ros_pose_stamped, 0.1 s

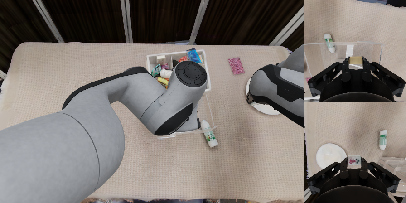R 542 -367 150, 0 1 -100, -27 96 1, 40. L 446 -56 154, -1 -1 -100, -18 98 0, 39. Camera 239 24 860, 35 0 -94, 6 -100 2
right_pose: {position: {x: 0.5418, y: -0.3668, z: 0.1501}, orientation: {x: -0.138, y: 0.990, z: 0.003, w: 0.003}}
right_gripper: {position: 0.0397}
left_pose: {position: {x: 0.4463, y: -0.0561, z: 0.1537}, orientation: {x: 0.090, y: -0.996, z: 0.002, w: 0.007}}
left_gripper: {position: 0.0389}

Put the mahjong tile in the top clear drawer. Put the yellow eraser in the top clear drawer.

right_pose: {position: {x: 0.5315, y: -0.3384, z: 0.1632}, orientation: {x: -0.134, y: 0.991, z: 0.002, w: -0.001}}
right_gripper: {position: 0.0000}
left_pose: {position: {x: 0.4476, y: -0.0566, z: 0.1530}, orientation: {x: 0.091, y: -0.996, z: 0.001, w: 0.003}}
left_gripper: {position: 0.0529}
